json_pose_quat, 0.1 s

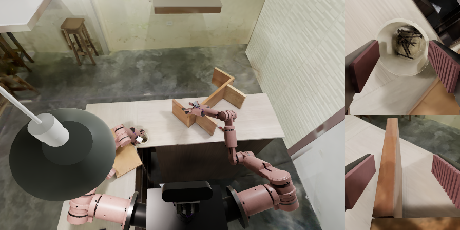R 638 -82 191, 63 55 -55, 64 -77 -4, 61. L 455 244 86, 26 -22 -94, -73 59 -34, 54. Camera -119 45 1260, 54 -2 -84, -5 -100 -1
{"right": {"position": [0.638, -0.082, 0.191], "rotation": [0.177, -0.831, -0.288, -0.442], "gripper": 0.061}, "left": {"position": [0.455, 0.244, 0.086], "rotation": [0.072, -0.425, 0.889, -0.156], "gripper": 0.054}}

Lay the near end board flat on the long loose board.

{"right": {"position": [0.639, -0.063, 0.156], "rotation": [0.147, -0.859, -0.306, -0.383], "gripper": 0.062}, "left": {"position": [0.455, 0.243, 0.086], "gripper": 0.055}}
